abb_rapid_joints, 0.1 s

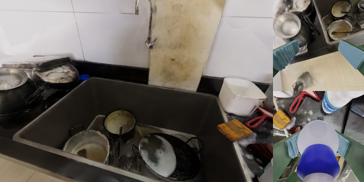R joints 81 45 -71 -82 134 101 23, 390 -602 546, -1 0 -100, -27 -96 0, 57. L joints -23 34 -47 -125 -108 124 -33, 419 466 553, 55 0 -83, -52 -78 -34, 86. Torso joints 539. Base. Camera 136 -2 760, 83 0 -56, 0 -100 1
T_ROB_R: MoveAbsJ [81.2,45.0,-71.4,-82.0,133.7,100.6,23.0], vmax, fine, tool0;
T_ROB_R: g_MoveTo 57.0;
T_ROB_L: MoveAbsJ [-22.5,33.6,-46.9,-124.7,-108.3,123.8,-32.8], vmax, fine, tool0;
T_ROB_L: g_MoveTo 85.8;
Set_torso [539.0];
Set_base [0.0,0.0,0.0];

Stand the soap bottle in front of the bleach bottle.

T_ROB_R: MoveAbsJ [81.3,45.0,-71.4,-81.5,133.6,101.0,22.8], vmax, fine, tool0;
T_ROB_R: g_MoveTo 16.0;
Set_base [0.0,-0.1,0.0];
